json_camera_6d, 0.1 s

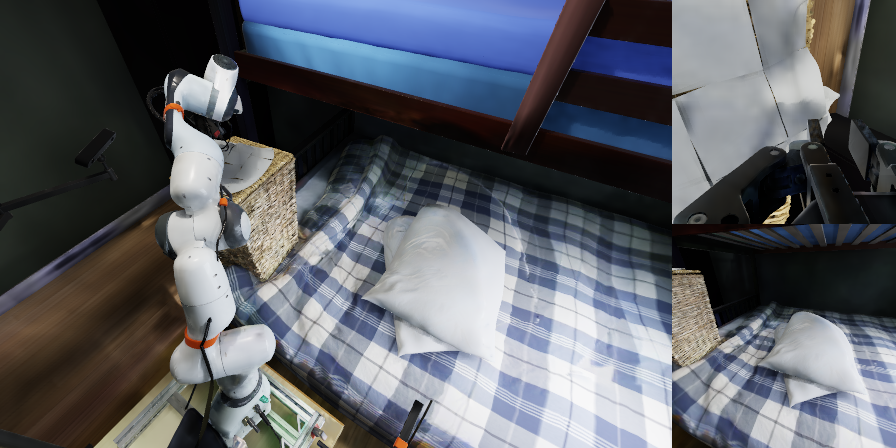R -484 -329 1155, -50 38 78, -75 -64 -18, 25. Camera 1258, 0 -69 -72
{"arm": {"position": [-0.484, -0.329, 1.155], "rotation": [-0.428, 0.671, -0.605, -0.750, -0.638, -0.177], "gripper": 0.025}}

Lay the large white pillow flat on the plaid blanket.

{"arm": {"position": [-0.436, -0.339, 1.125], "rotation": [-0.451, 0.654, -0.607, -0.744, -0.651, -0.150], "gripper": 0.000}}
